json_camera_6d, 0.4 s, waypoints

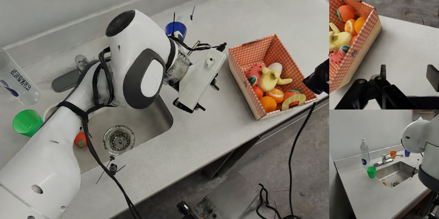R 122 -32 707, 60 37 71, -55 83 3, 64. Camera 769, 0 -44 -90
{"arm": {"position": [0.122, -0.032, 0.707], "rotation": [0.580, 0.413, -0.702, -0.554, 0.832, 0.031], "gripper": 0.064}}

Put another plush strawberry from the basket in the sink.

{"arm": {"position": [0.279, -0.078, 0.715], "rotation": [0.605, 0.398, -0.690, -0.550, 0.835, 0.000], "gripper": 0.064}}
